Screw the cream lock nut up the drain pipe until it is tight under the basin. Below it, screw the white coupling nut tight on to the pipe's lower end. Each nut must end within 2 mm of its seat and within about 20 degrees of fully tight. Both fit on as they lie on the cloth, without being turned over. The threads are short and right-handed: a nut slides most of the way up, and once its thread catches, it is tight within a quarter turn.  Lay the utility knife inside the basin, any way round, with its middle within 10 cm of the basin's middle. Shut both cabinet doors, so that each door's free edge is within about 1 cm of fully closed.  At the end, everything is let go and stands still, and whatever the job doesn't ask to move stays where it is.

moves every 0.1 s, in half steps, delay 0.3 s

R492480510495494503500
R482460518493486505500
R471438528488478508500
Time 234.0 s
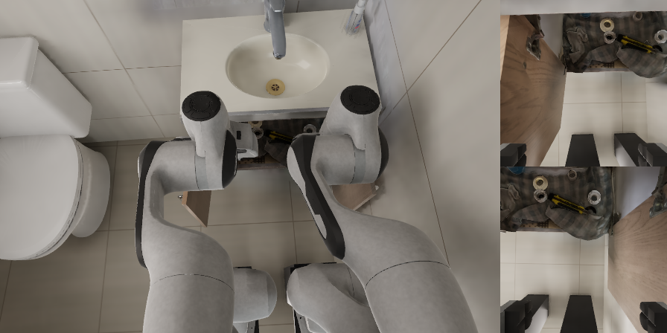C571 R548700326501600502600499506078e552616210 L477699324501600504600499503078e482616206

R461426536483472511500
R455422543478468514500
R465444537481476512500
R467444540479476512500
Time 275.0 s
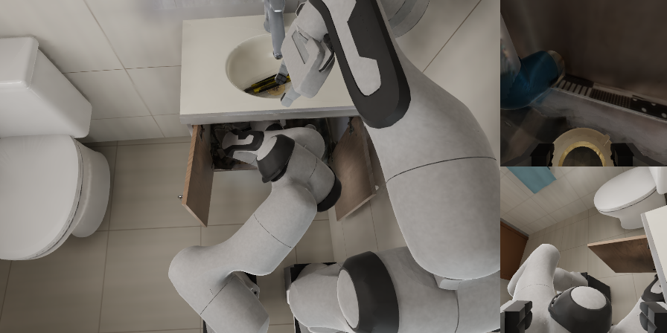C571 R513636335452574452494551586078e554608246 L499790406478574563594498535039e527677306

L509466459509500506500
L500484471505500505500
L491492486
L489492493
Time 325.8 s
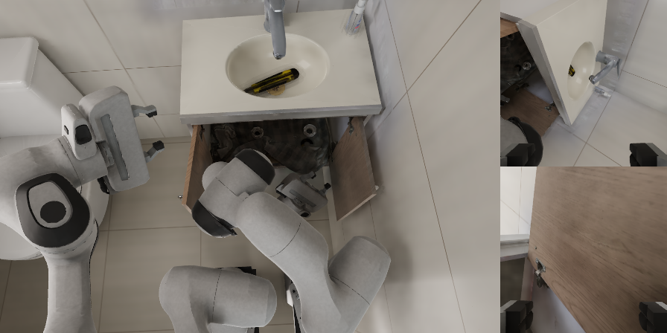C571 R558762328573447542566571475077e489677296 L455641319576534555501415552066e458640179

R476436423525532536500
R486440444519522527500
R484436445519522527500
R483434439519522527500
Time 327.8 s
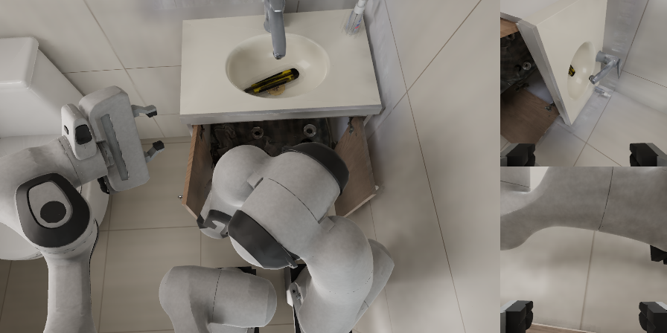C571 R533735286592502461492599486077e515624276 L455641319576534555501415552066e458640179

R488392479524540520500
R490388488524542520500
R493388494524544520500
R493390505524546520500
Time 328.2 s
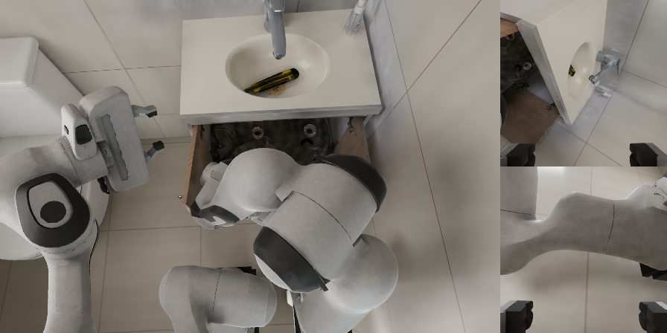C571 R528723283582518446478597498077e527615267 L455641319576534555501415552066e458640179

R493392511525546518500
R500418508518534510500
R503420513516534510500
R500420516514534509500
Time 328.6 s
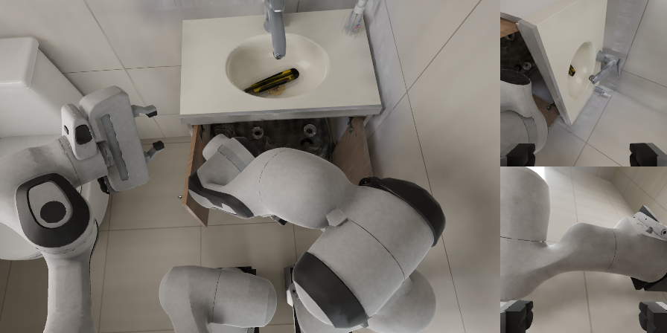C571 R523709285565534432467593515077e540610256 L455641319576534555501415552066e458640179

R503434513509530506500
R503428521511532507500
R504422528511534507500
R505430524509530504500
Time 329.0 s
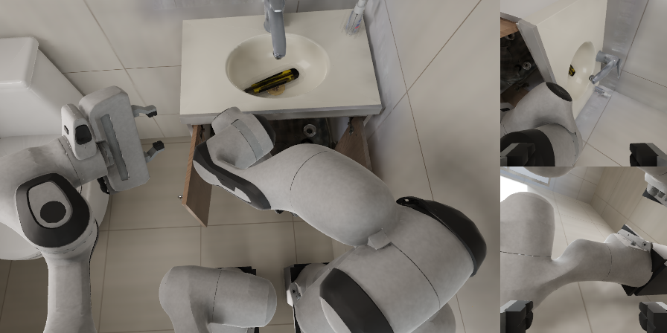C571 R521699289550545426462588528077e547609250 L455641319576534555501415552066e458640179

R506424530511534507500
R505422534511536507500
R506430530509532506500
R505426532509534506500 L512514501499504504505
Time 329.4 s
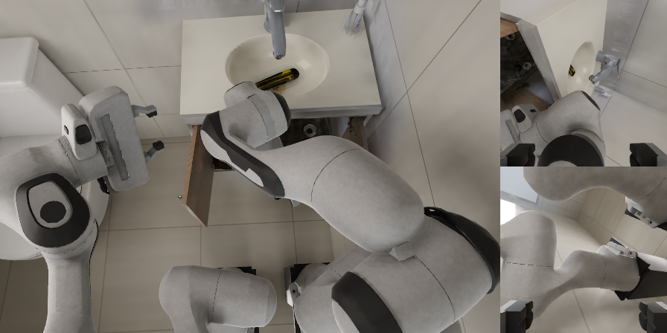C571 R520692294537552423461584538077e551608248 L455641319576534555501415552066e458640179

R504422536509536506500 L524528501496508509505
R504430530507530506500 L526534502495508511500
R506428530507530506500 L540554503494514517500
R506428530507532506500 L551572503493518523500
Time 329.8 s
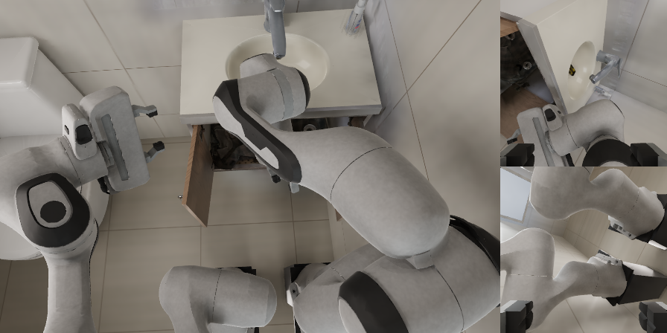C571 R518683302520560422462578550077e553608246 L455642318577535554502415552068e458640180

R506430528507532506500 L557580501492520527500
R507426532506532508500 L563586502491522529500
R507424532506534508500 L565586502491524529500
R506426530506532508500 L561582501491524529500
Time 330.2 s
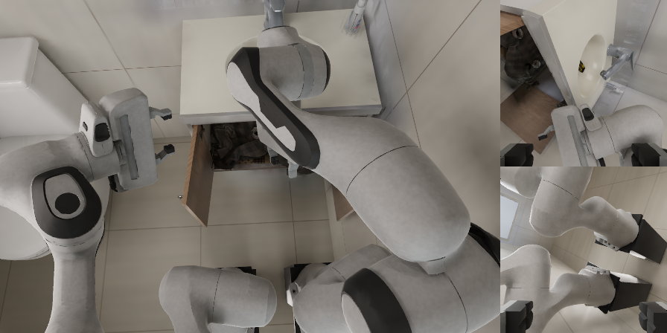C571 R516672310502567425467571562077e555608245 L462649319578543546513417555069e459638182

R505424532506532508500 L561582501491526529500
R504424536506534508500 L563582502491526531500
R505428534506532508500 L559578503491524529500
R504428538506532508500 L559580503493524529500
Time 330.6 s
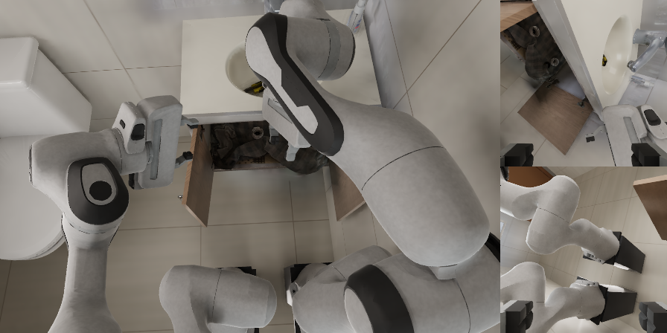C571 R515664316488570430471565570077e556608245 L470659319577553536527422557069e459635184

R503428542508534508500 L558582505493526531500
R503432542508532508500 L556578506495524530500
R503440540506530508500 L557578509495524532500
R502446537505528507500 L557580511497522532500
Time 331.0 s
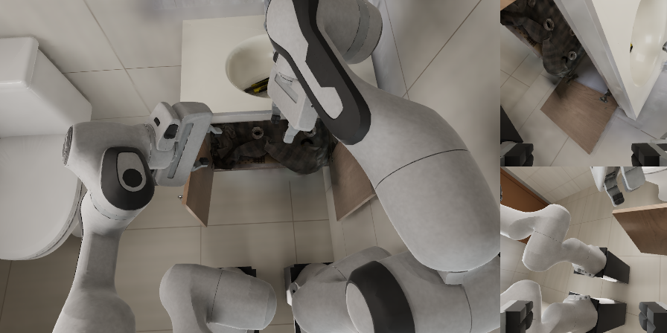C571 R513653323473573437479559578077e556609245 L479670319574564523543430557069e458631189

R503454533503524505500 L555578512499522531500
R504464528502520502500 L554582514499522531500
R505470522500518502500 L552586516501522531500
R504474519500516502500 L552588516501520533500
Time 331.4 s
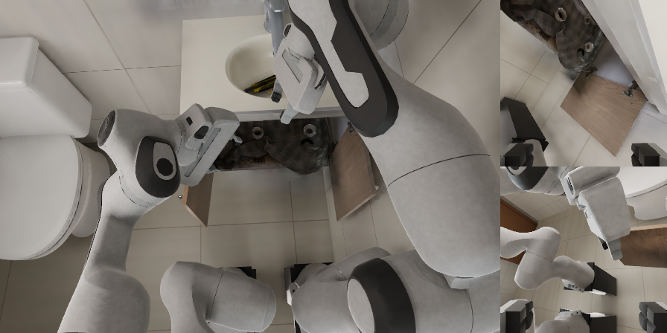C571 R512643330460574446486553584077e557609245 L487680319567573510558439554069e457626195

R507480514498512500500 L549592519503518533500
R508486508498510500500 L545594520505516534500
R509490506496508499500 L542596522507516532500
R510494502496508499500 L529568519507512524500
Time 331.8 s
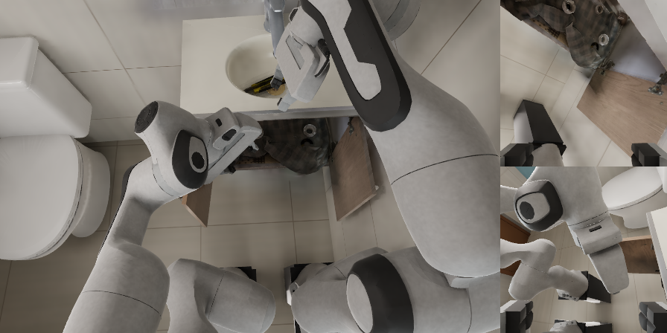C571 R511638334454574451491551586077e557609246 L495692320558582500571450549069e458621204

R511498498497506497500 L524570520509510525500
R511500496497506497500 L523574526513510525500
R512500494497504497500 L527584527514510528500
R510500494495504497500 L522566519514508522500
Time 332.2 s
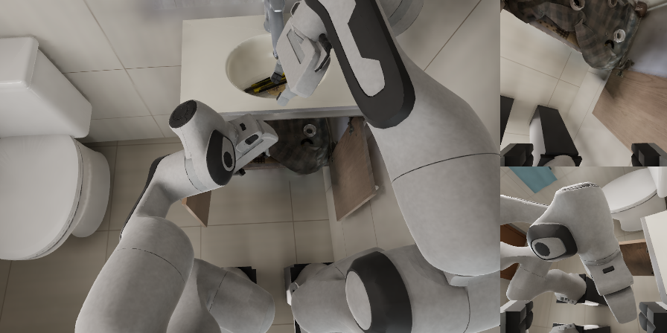C571 R511636335452574453492550586077e557609247 L501704322547588495579460546069e461615214

R510500494497504497500 L519570523514508522500
R508500494 L516574528517506524500
R506500493 L515584532519504527500
R502500490 L515564524516504520500
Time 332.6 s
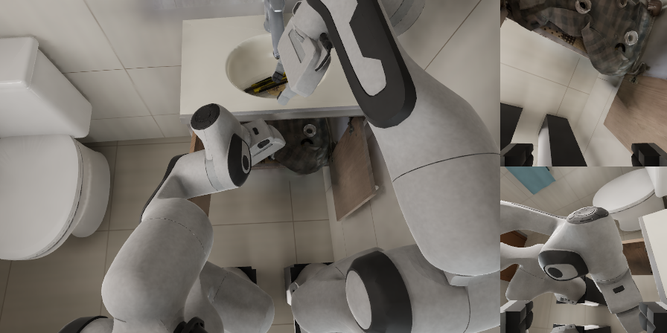C571 R512636336451574454494550586077e557609247 L504715324538592496584467543069e465612224

R502500490 L515568526518502520500
R502500490 L513570532520500521500
R502500492 L513580536523498524500
R501502494 L514562528518500518500
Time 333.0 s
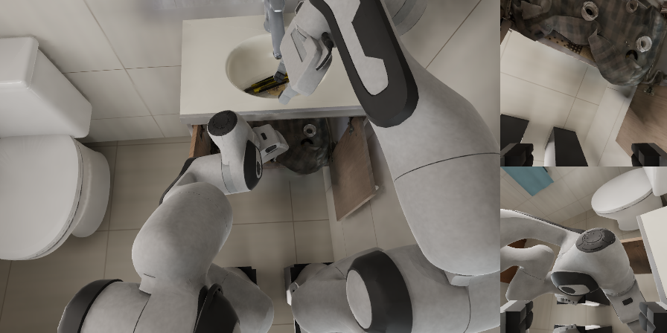C571 R512636336451574454496551586077e557609247 L505728328528596500588475541069e471609236

R501502496 L514566530518498518500
R501504496 L515568534521496517500
R500504498 L515576542525492518500
L517558535521496515500
